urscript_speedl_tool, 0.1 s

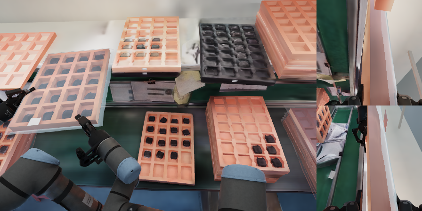R -342 618 455, -72 0 69, 0 -100 0, 43. L -598 623 626, 72 -8 69, -14 -99 3, 40. Camera 1138, -4 76 64, 100 5 0

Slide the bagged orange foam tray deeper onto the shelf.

speedl(in_tool([0.000, 0.000, 0.000, 0.00, 0.00, 0.00]), a=5) # right
rq_move(247) # right
speedl(in_tool([0.000, 0.000, 0.000, 0.00, 0.00, 0.00]), a=5) # left
rq_move(254) # left
